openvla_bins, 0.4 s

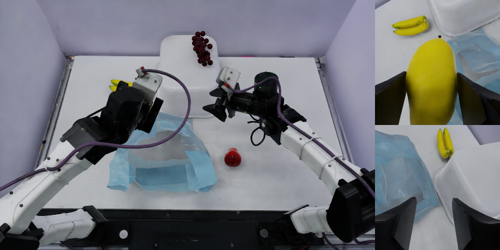R 66 -74 858, -87 -24 43, 39 -87 31, 50. L -136 -48 800, 17 -49 86, 90 42 6, 61. Camera 974, -1 -51 -86

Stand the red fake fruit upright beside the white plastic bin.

140 139 140 85 162 143 158 120 92 151 133 127 141 56
